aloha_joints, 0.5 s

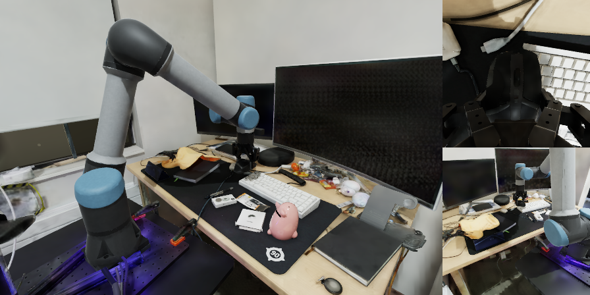R joints -206 -70 106 -126 -90 -18, 562 -124 90, -1 0 -100, -14 -99 0, 61. Camera -215 -576 487, 75 57 -33, 59 -81 -4
[-3.592, -1.215, 1.849, -2.192, -1.571, -0.313, 0.71]

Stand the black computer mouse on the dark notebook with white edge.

[-3.275, -1.325, 2.016, -2.260, -1.572, -0.184, 0.24]
